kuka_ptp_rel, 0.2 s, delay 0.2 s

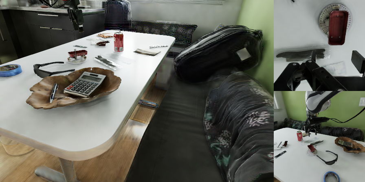R joints 28 46 -10 -73 5 126 29, 725 270 171, 10 -2 -99, 20 98 0, 66. Camera 274 -522 328, 66 56 -51, 66 -75 4

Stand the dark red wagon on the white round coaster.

PTP_REL {A1 0.00, A2 0.15, A3 0.03, A4 0.27, A5 0.03, A6 -0.12, A7 0.02}
GRIP(66.2)
